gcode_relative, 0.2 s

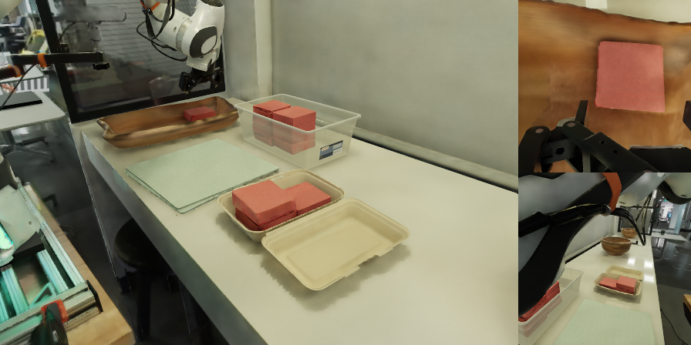R 670 371 110, 9 50 -86, 99 -13 3, 88. Camera 25 -689 409, 58 68 -45, 75 -66 -5

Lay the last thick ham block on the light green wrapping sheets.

G91 G1 X4.2 Y17.2 Z-12.1 A0.1 B0.0 C-0.4 S88.4
